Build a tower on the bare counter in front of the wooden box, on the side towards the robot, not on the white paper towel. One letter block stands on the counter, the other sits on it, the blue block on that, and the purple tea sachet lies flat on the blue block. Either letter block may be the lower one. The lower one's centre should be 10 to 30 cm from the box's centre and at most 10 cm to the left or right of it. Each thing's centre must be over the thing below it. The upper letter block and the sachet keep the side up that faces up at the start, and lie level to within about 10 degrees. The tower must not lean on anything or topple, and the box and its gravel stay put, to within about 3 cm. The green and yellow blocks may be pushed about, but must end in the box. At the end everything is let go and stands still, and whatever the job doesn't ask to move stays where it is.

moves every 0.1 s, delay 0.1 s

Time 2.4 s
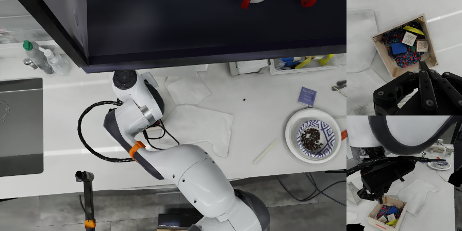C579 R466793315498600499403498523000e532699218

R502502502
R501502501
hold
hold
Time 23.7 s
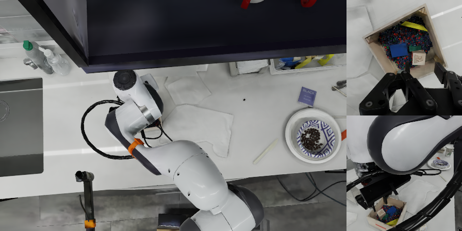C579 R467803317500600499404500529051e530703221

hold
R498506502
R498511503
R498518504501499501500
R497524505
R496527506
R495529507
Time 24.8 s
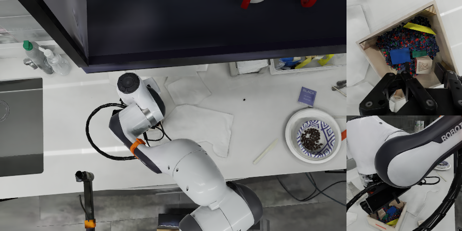C579 R468812316500600499404500530051e530705223

R496516507502499500495
R496511507502499500495
R496508507
R496507507
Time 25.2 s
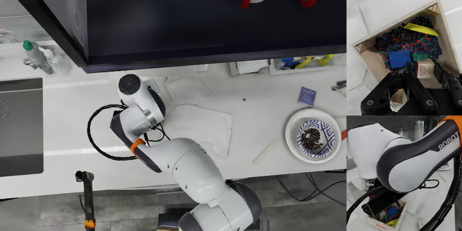C579 R468815316500600498404500530045e529706224

R496507507
R496506507
R496506506
R497505505
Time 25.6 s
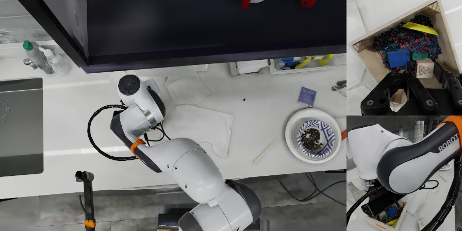C579 R467816316500600499404500529045e529706224

R498503504
R498500504
R499499503
R499499502
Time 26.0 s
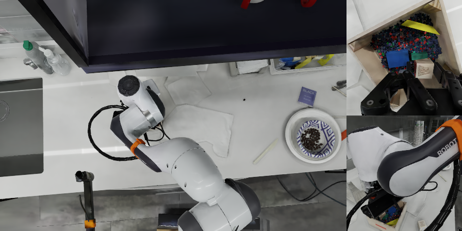C579 R467817317500600500404500528045e529707225

hold
hold
hold
hold
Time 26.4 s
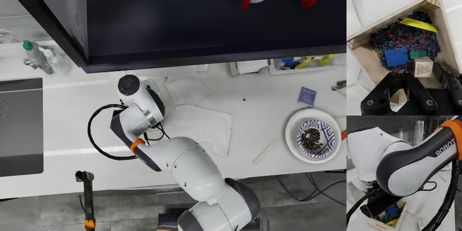C579 R467817318499600501404499529045e529707225

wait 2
R501500499499500500460
R501500499499500500460
R501500499499500500460
R501501498499500500468
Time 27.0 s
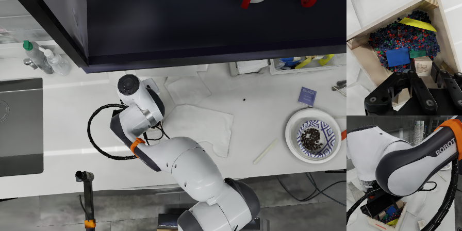C579 R466817318499600501404499529031e529707225

R501501498499499500472
R501501498499499500472
R501501498499499500472
hold
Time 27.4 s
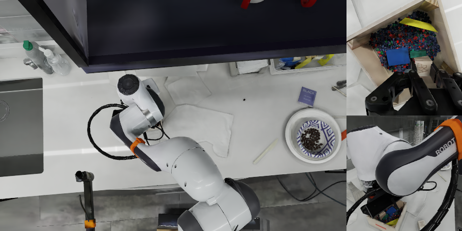C579 R467817318500600500404500529029e529707225

hold
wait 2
R500493499
R500485499
R499466500
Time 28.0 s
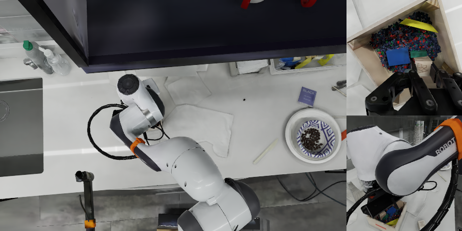C579 R467817317500600500404500529029e529707225

R499448501
R501434495501501501490
R504426488501503501490
R511440466501509501490
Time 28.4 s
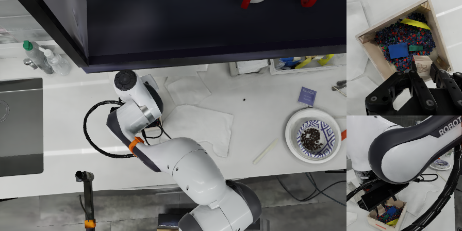C579 R467806318501600499404501529029e530704222

R517456448500515502490
R523476430500521501490
R529489420501524501490
R531495417502525501490
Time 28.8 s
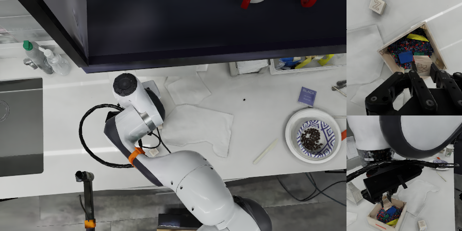C579 R469794307501600498408502540029e532694212

R533496415503526501490
R533501420504526501490
R532506426505526501490
R526519445505523502490
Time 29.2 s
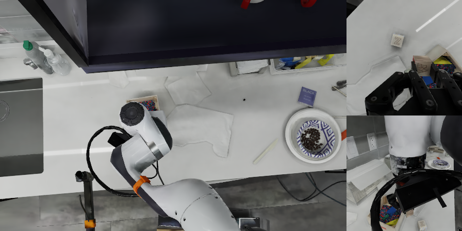C579 R475796285502600496419504559029e536684197

R519531462505520502490
R512536480504516503490
R505537491504513503490
R501527499504509503490
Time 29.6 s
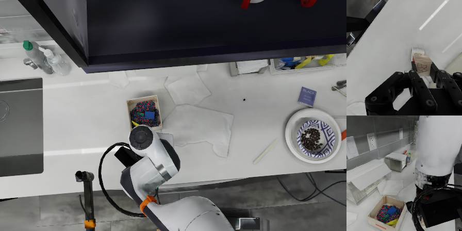C579 R480805272502600497430504571029e538681190

R500518503504507503490
R500510506504505502490
R500506507504504502490
R501502508504503501490
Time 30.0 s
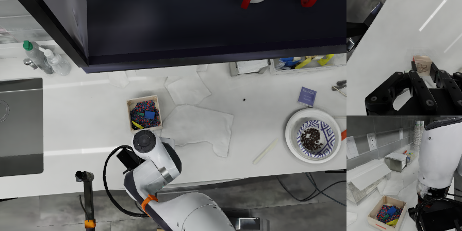C579 R480813271501600496433503574029e537682193

R501499508504503501490
R502499507504503501490
R502499507504503501490
R502499507504503501490
R502499507504503501490
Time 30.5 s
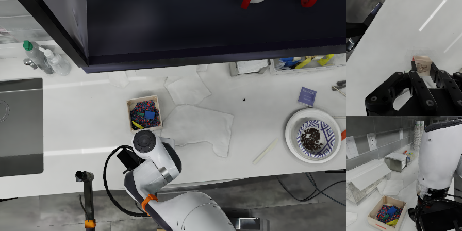C579 R480813271500600497433503574029e537682193

R502499505504502501490
R501499503503502501490
hold
R502498498
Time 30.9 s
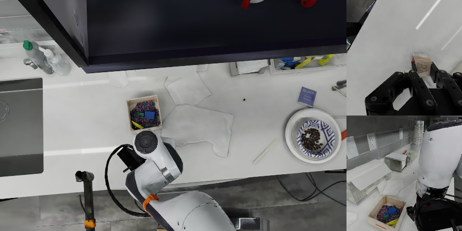C579 R480813273499600500435500576029e537682193

R502498497
R502498497
R502498497
R501498498
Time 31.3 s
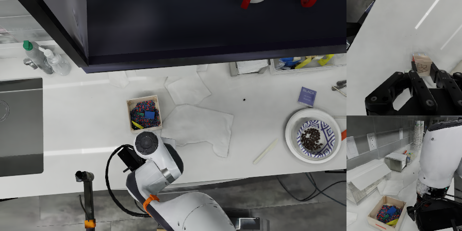C579 R480813273499600501435499576029e537682193

R500499498
R500499499
hold
hold
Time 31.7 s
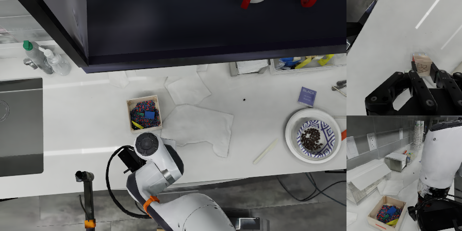C579 R481813272499600501435499576029e537682192

hold
R499499501
R499499501
R499499501
R499499501
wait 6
R499499501499500500521
R499499501499500500521
R499498500499500500521
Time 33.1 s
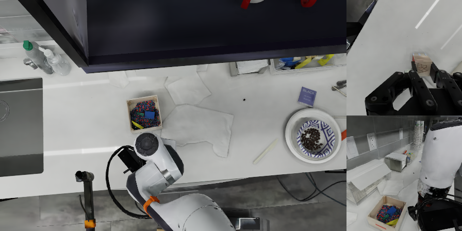C579 R481813272499600501435499576033e537682192

R500498500499500499514
R500491499499500499505
R501484498
R501467499
